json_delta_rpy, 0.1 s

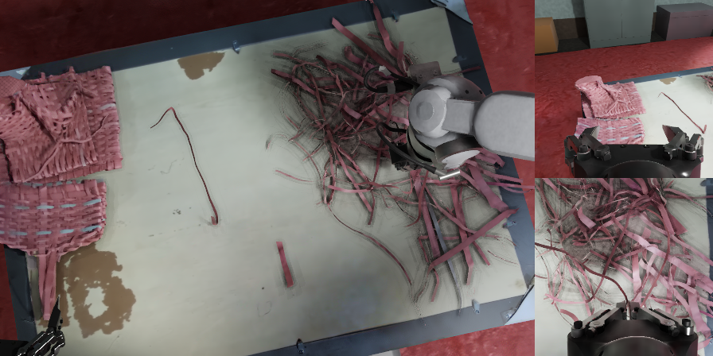R 399 -263 84, 0 0 -100, -1 -100 0, 3. L 297 324 239, 79 -21 -57, -25 -97 2, 88. Camera 133 24 1358, 23 -5 -97, -20 -98 0

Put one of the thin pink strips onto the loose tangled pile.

{"right": {"position": {"x": 5.9, "y": -24.7, "z": -3.5}, "rotation": {"roll": 0.0, "pitch": -0.2, "yaw": -1.2}, "grip": 0.00}}
